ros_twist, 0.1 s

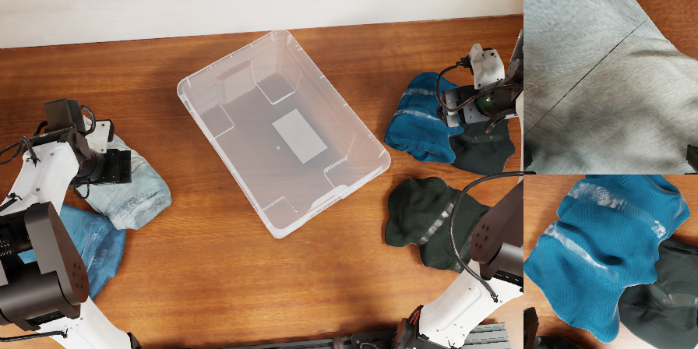R 426 -410 154, 35 4 -94, 9 -100 0, 95. L 393 314 42, 21 -4 -98, -1 -100 3, 82. Camera 39 20 903, 35 -3 -94, -8 -100 0

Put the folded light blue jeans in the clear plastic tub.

right_twist: {linear: {x: 0.000, y: 0.000, z: 0.000}, angular: {x: 0.00, y: 0.00, z: 0.00}}
right_gripper: {position: 0.095}
left_twist: {linear: {x: -0.003, y: 0.004, z: 0.105}, angular: {x: 0.04, y: 0.02, z: 0.01}}
left_gripper: {position: 0.042}
